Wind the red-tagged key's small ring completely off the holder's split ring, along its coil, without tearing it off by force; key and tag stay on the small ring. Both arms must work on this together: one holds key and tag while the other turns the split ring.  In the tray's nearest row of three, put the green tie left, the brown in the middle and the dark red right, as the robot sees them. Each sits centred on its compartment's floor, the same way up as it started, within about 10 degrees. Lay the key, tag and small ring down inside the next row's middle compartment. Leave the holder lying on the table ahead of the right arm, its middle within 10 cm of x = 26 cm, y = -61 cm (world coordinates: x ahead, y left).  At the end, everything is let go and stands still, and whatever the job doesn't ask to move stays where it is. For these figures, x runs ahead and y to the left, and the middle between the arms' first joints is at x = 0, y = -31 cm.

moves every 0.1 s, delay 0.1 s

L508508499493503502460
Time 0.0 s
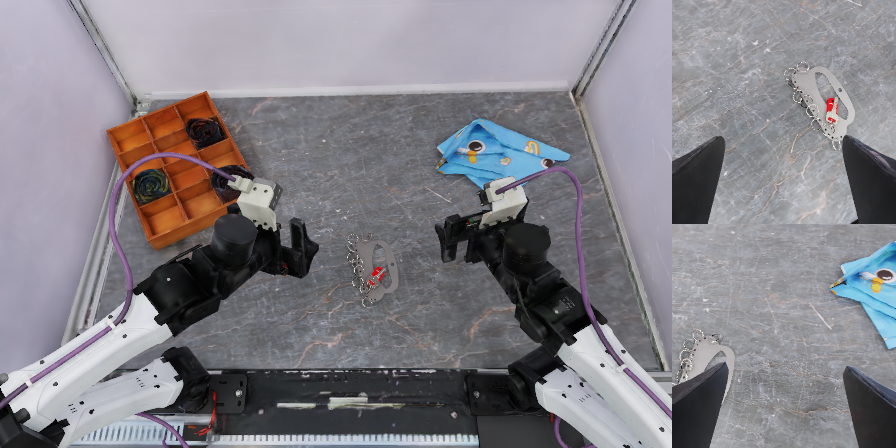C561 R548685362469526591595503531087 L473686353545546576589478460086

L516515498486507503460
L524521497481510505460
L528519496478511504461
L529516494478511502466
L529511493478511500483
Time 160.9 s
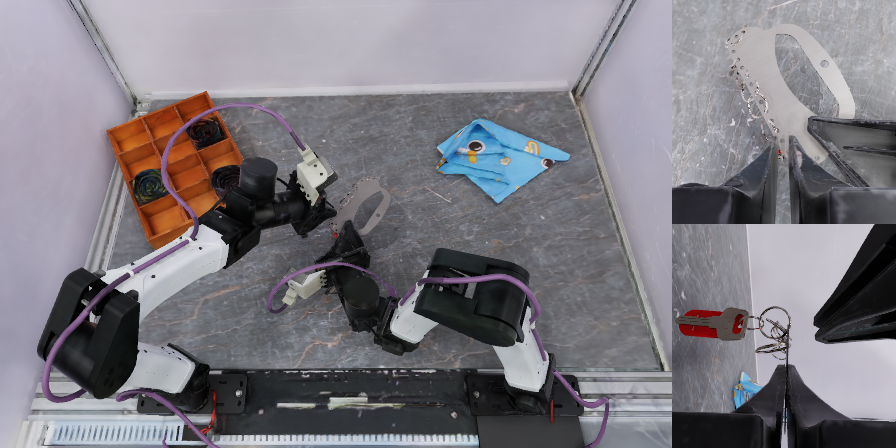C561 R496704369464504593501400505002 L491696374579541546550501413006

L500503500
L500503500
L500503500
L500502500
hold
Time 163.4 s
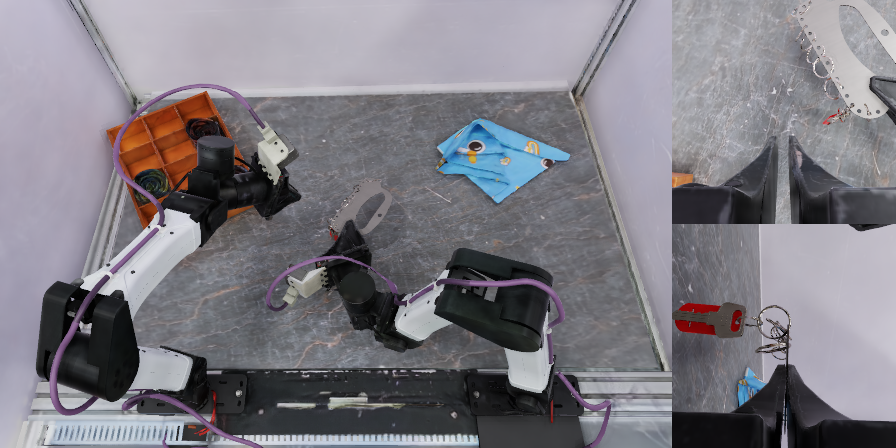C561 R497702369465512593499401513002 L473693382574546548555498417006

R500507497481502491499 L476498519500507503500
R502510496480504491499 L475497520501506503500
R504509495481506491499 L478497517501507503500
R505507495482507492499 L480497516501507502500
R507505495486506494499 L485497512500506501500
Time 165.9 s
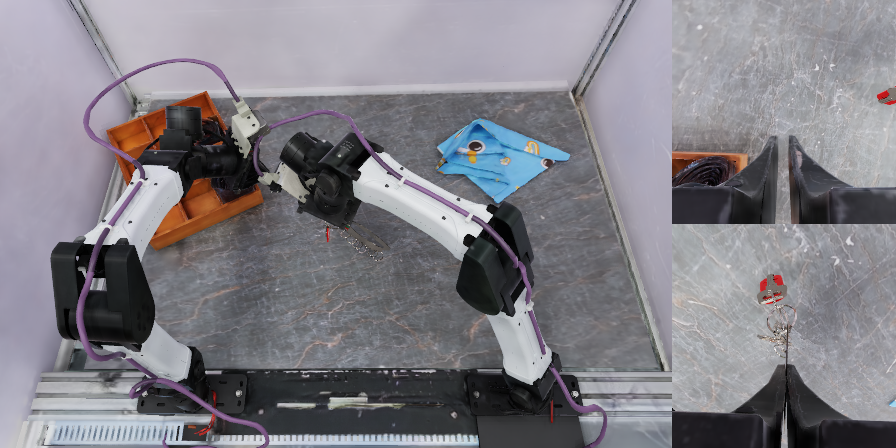C561 R495700368482596522543488590002 L459693394574551543550500413006

R509503483473512510499
R508503482473511511499
R507502481474511513499
R506502481475511515499
R505504480476511517499
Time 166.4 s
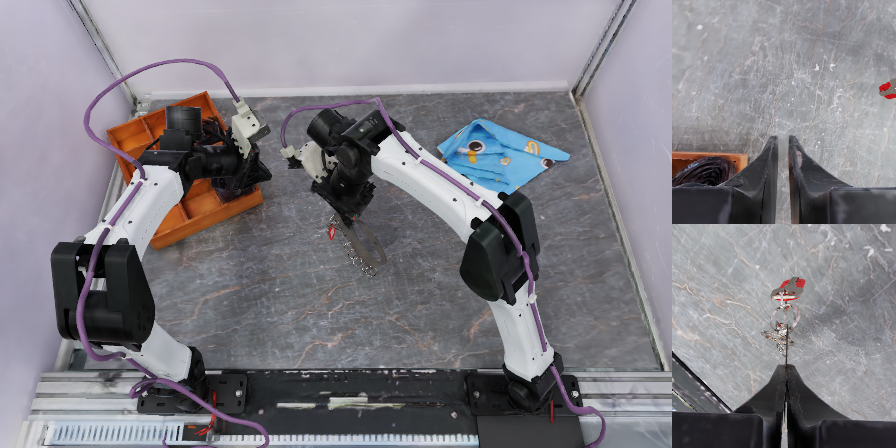C561 R497701368468595503555516582002 L459693394574551543550500413006

R504501480478511519499
R501491483484511523499
R497482487489511527499
R494479489494511529499
R492480492497511530499
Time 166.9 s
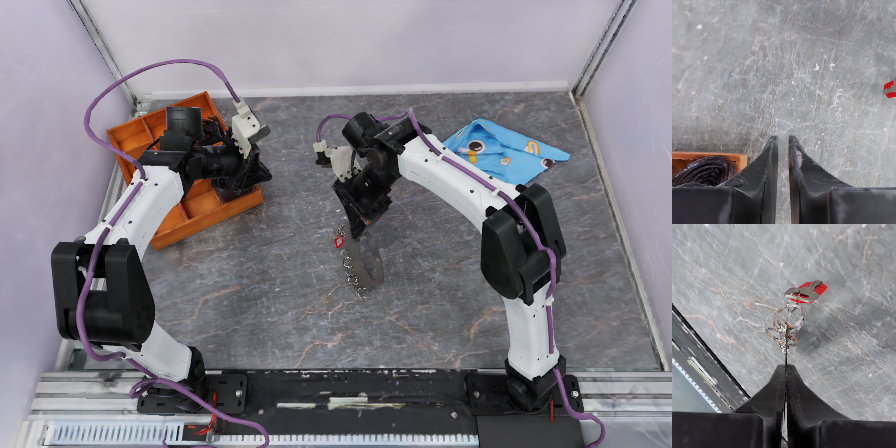C561 R500706365449586491561543566002 L459693394574551543550500413006

R491482494500511530499
R490483496503511530499
R489482498506510529499
R488481500510510529499
R487480503513509527499
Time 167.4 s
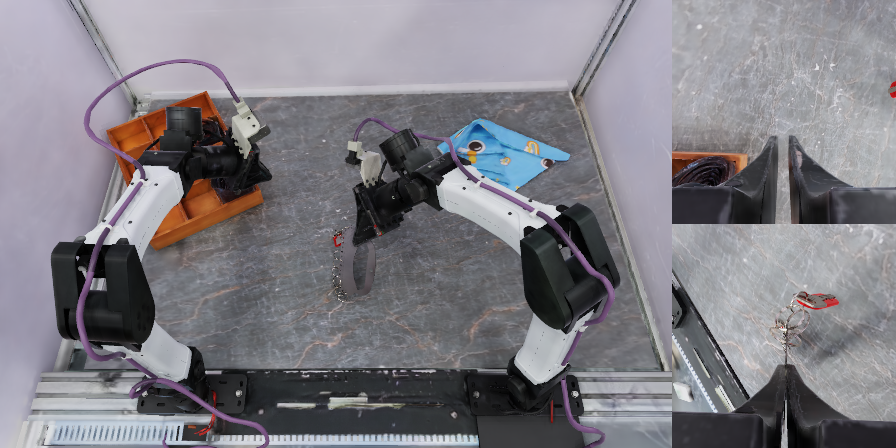C561 R500706362426568503556559558002 L459693394574551543550500413006

R488480504516510526499
R488479507519510524499
R489479507521510522499
R489479509524511518499
R490479510527512516499
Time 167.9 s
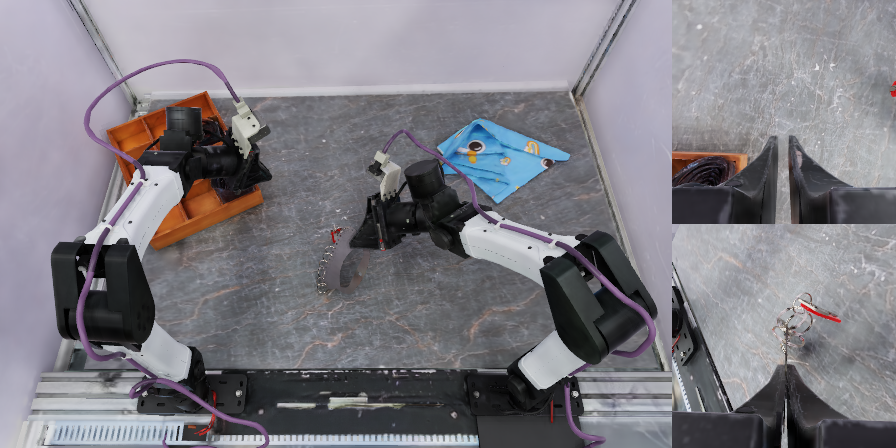C561 R499706362415546524550561561002 L459693394574551543550500413006

R490479508521509512499
R493479508515506509499
R496480509510504506499
R498485505506502504499
R499490500504501502499
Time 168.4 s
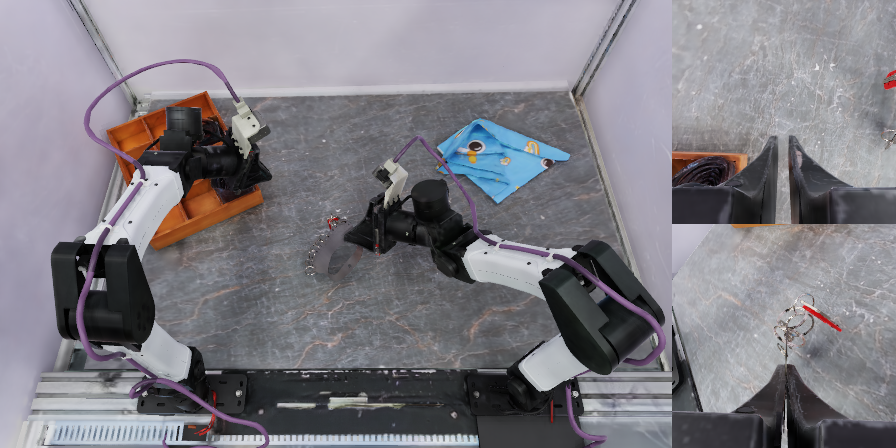C561 R497703364413532539550554568002 L459693394574551543550500413006

R499493498
R500494498
R500498497
R500502498
R500503498
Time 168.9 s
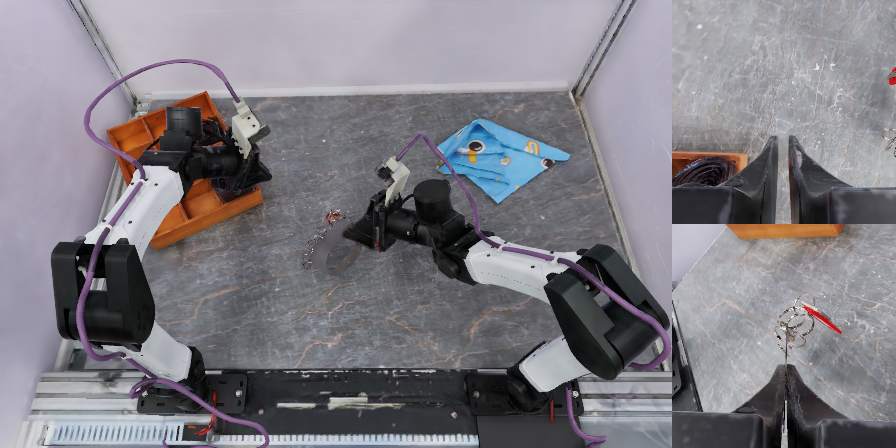C561 R496700364413528540549553569002 L459693394574552543550500413006

R500502499
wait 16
R499496500499503507499
R497492501499506514499
R496486502504509520499
R493478505509511524499
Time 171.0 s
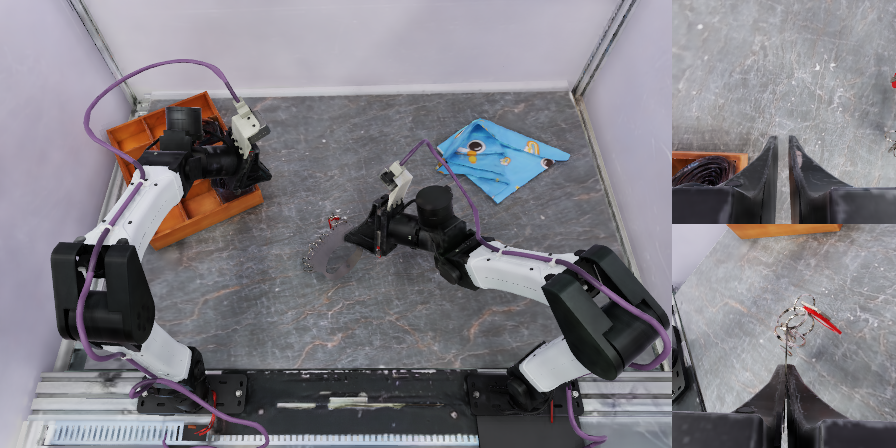C561 R497702363413526542549556567002 L459693394574552543550500413006

R490471508516511524499
R490466510521512523499
R492462512525512520499
R495460513528513517499
R498464513530513512499
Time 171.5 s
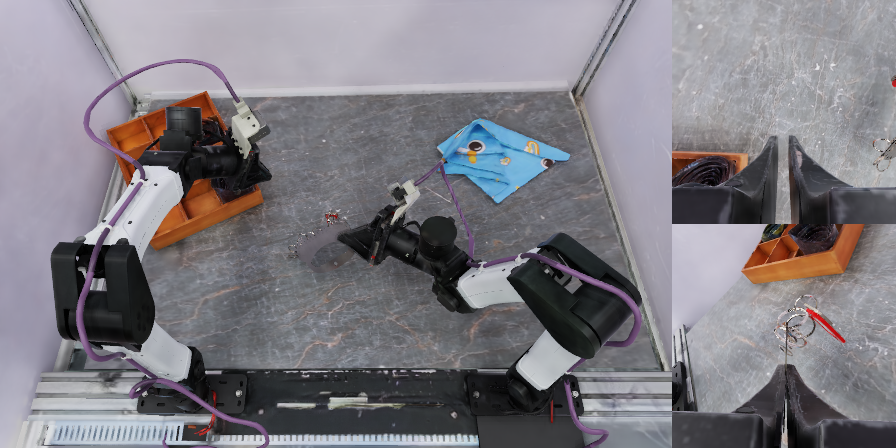C561 R494700363415503553545556569002 L459693394574552543550500413006

R500470512531514507499
R502478511530514500499
R503483509529514495499
R504485508522511495499
R505488507515509497499
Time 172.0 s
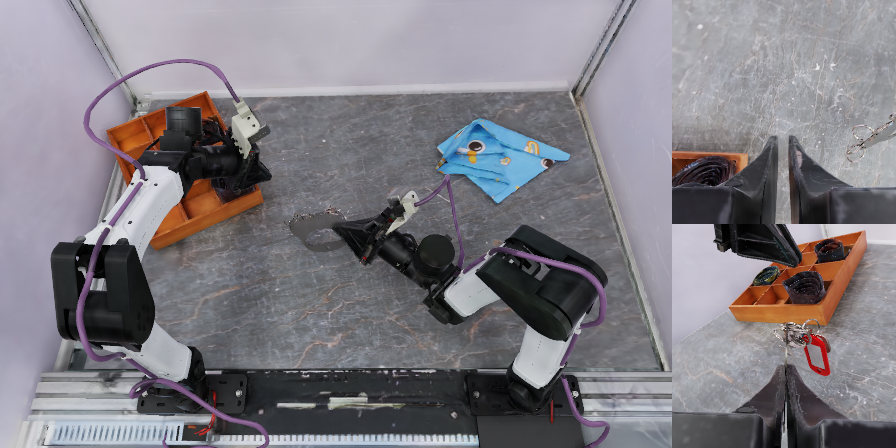C561 R492695365422485560553535578002 L459693394574552543550500413006

R505492506509506499499
R503495504506504500499
R501495502505502501499
R501496501504502501499
R501496501503501502499
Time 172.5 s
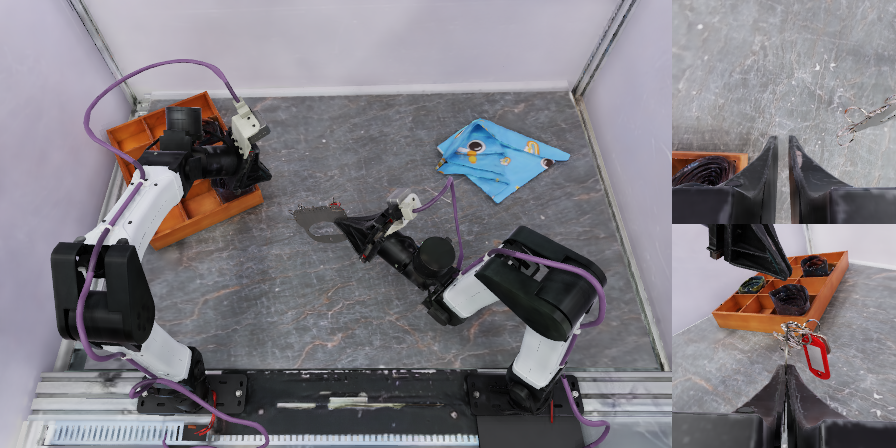C561 R493694367424482563558526577002 L459693394574552543550500413006

R500495500503501502499
R500493500503500503499
R500491500503500503499
R500491499503500504499
R500490499503500504499
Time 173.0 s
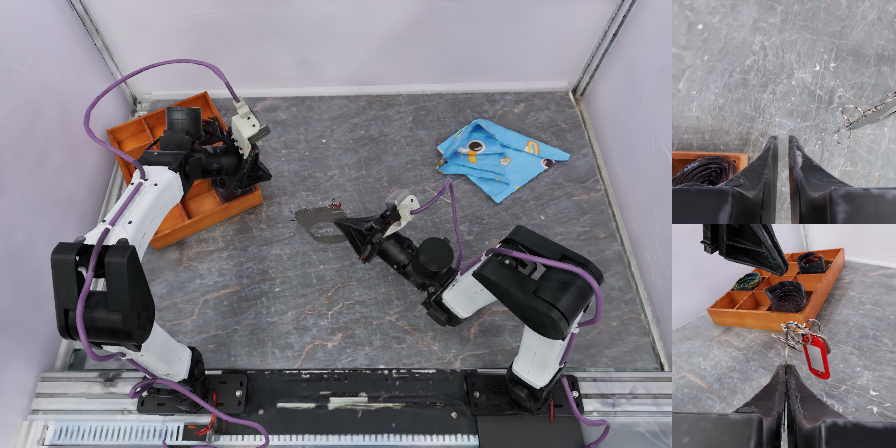C561 R493695367425483564559526577002 L459693394574552543550500413006

R500490499503500504499
R500490499503500504499
R501490500503500504499
R501490500503500503499
R501491499503500503499
R501491499503500503499
R501491500503500503499
R501490500503500504499
R501491500503500503499
R501491499503500503499
R500490499503500504499
R500490499503500503499
R500490500503500504499
R500490500503500504499
R500491501507503498499
R501491502511506492499
R501492503514509486499
R502493504515511482499
R504497506514512478499
R504507507511513474499
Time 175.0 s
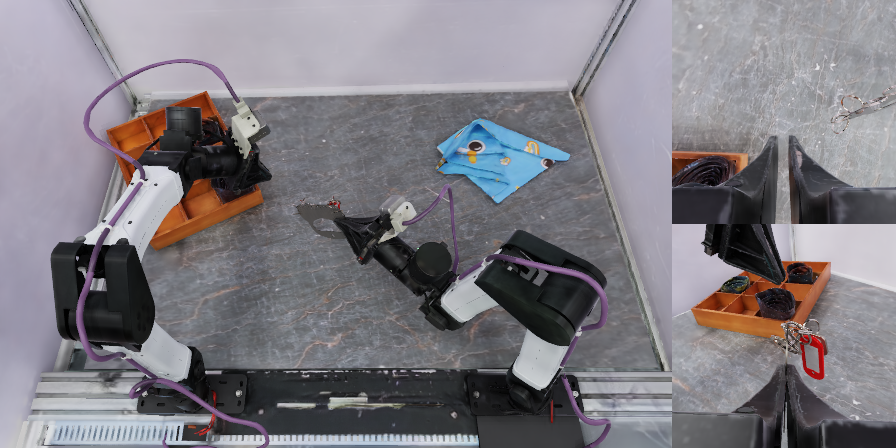C561 R493691366427480566565510575002 L459693394574552543550500413006

R504519509508514470499
R502530509504515467499
R501537509502515464499
R502540509502516463499
R503539509502516462499 L511497493498500503500
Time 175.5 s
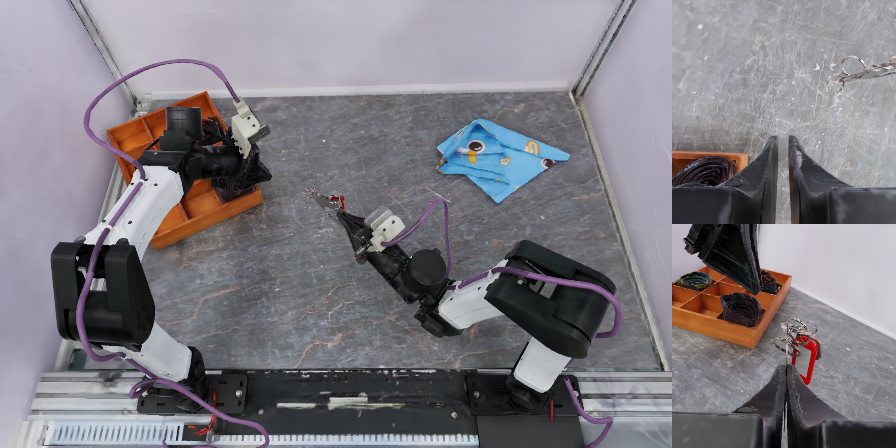C561 R494688367434480573575484564002 L459693394574552543550500413006

R504538508502516462499 L522494486496500506500
R504539508501516461499 L531491480494500509500
R504542507500516460499 L539487476494501510500
R504544507500516459499 L536484478494499511500
R504546506499516458499 L532484480494498512500
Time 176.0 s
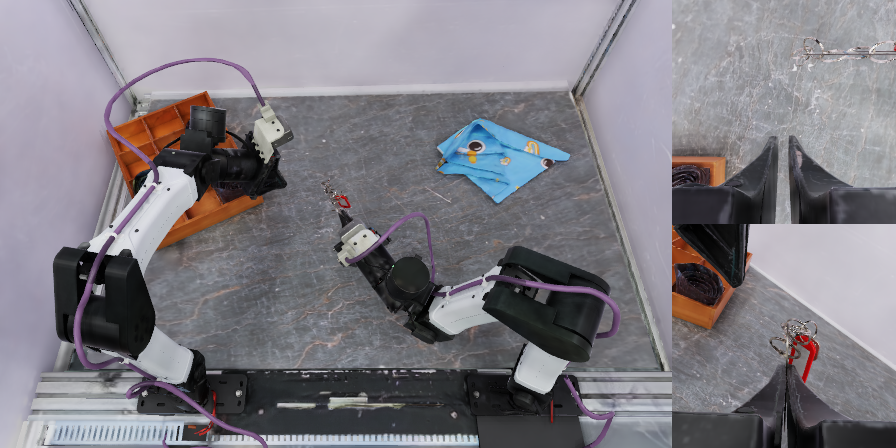C561 R495689367444485582579459546002 L468692388571559538548499412006

R504545505499516457499 L531486480494497512500
R504542504499516457499 L531488479493497512500
R504539504499513457499 L530492479493496512500
R505538504498511458499 L526496482493496512500
R506536504497508461499 L519502488493496511500
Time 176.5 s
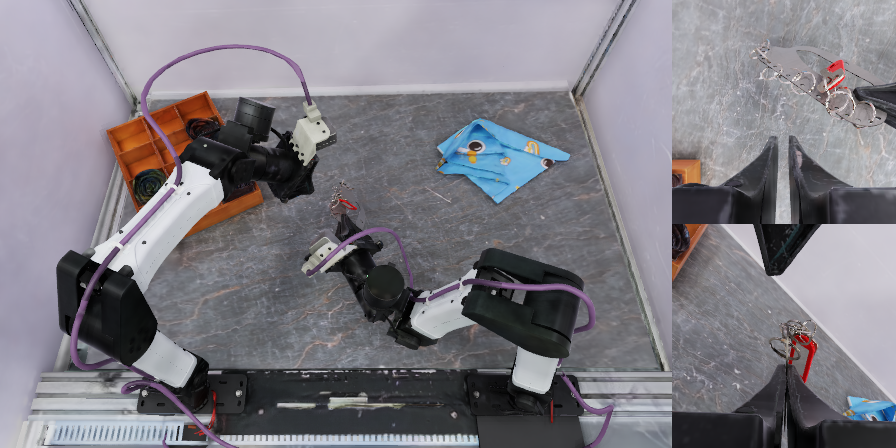C561 R495693368456493590571436530002 L482685379564569535547501412006

R504535503497505462499 L515509491494496508500
R502535502497503462499 L512512493495497506500
R501535501497502463499 L513510493497498504500
R499533501496501468499 L511508496498499503500
R499530500495500473499 L511509497498499503500
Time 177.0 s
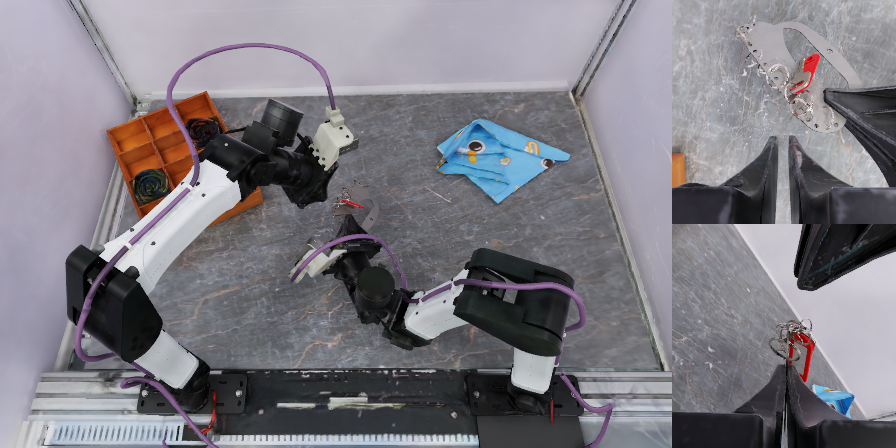C561 R497696369462498592557421522002 L487685375558574534549501413006

R498528500494500477499 L510510498
R498527500493500479499 L512512497
R498528500493500480499 L513513497
R497528500493500480499 L513514497
R498528500493500481499 L512513499
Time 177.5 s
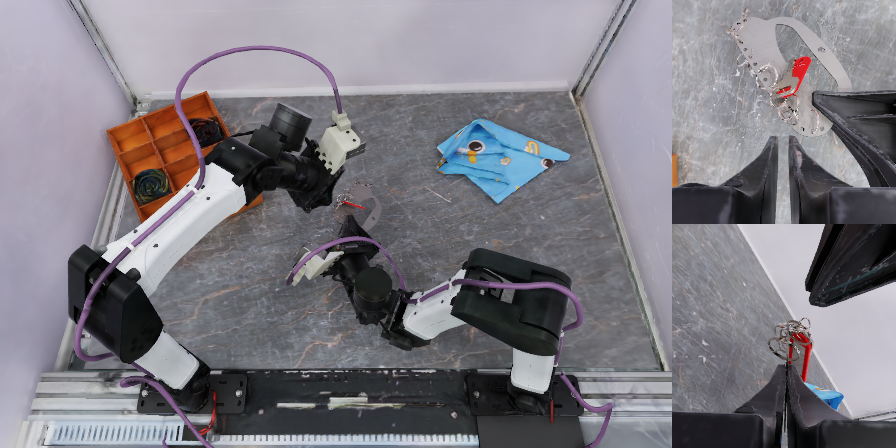C561 R496696369462499593552417520002 L489686373557575534550500414006

R500529499492500482499 L510511501
R503528499493500483499 L509510503
R504526499493500485499 L508510503
R503522499494500488499 L507510503
R503518499495500490499 L506508502
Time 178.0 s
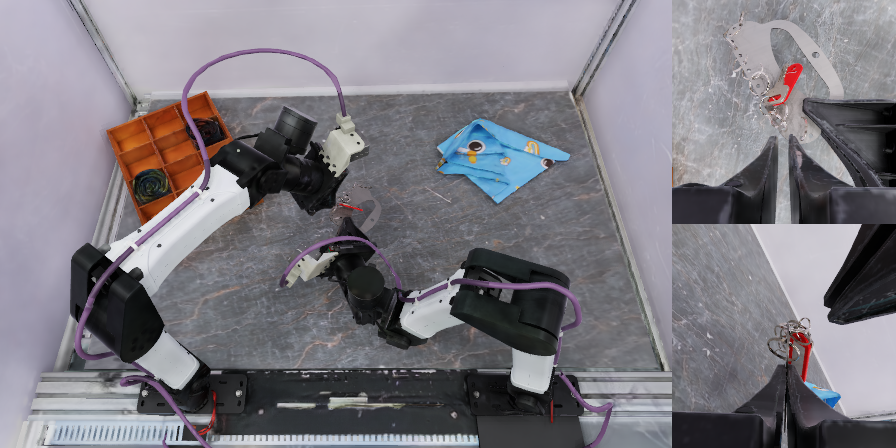C561 R496699369462504592545414523002 L491687373557575533550500414006

R503514499496500492499 L504505501
R502510500497500494499
R502507500498500496499
R501503500
hold
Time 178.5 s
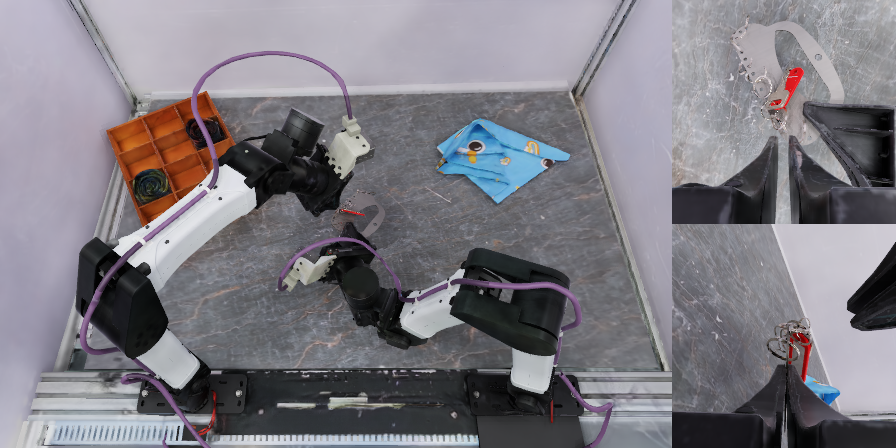C561 R496703369463511592538411526002 L492689373556576533550501413006

hold
R500497500
R500497500
R500497500
R500498501
R500497500
R500498500
R500498500
R500498500
R500498500
R500498500
R500498500
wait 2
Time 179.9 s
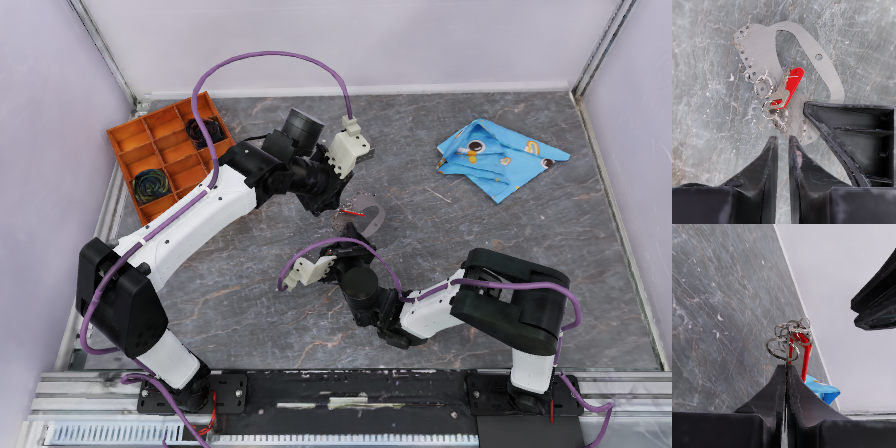C561 R496703369463511592537411526002 L492689373556576533550501413006

hold
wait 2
L497502501497498493508
L495504502494495486508
L494504503491493480506
L495494507492491475500
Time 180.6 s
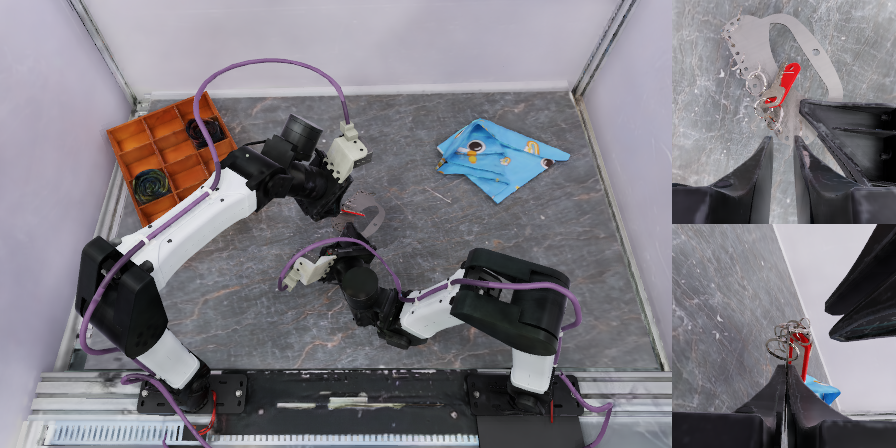C561 R496703369463511592538411526002 L491694372557576530552494415014

L499484509494491472500
L503481508495492470500
L503482507494493470500
L502483508494493470500
L502482508494493470500
